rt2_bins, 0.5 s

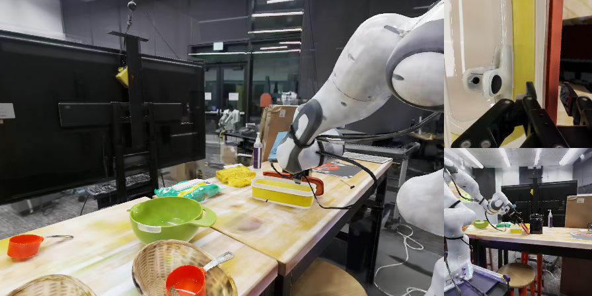R 494 -165 83, 39 -48 -79, 30 -74 60, 34. Camera -24 605 361, 78 -59 -18, -60 -80 1

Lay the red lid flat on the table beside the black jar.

0 128 128 127 128 127 129 255
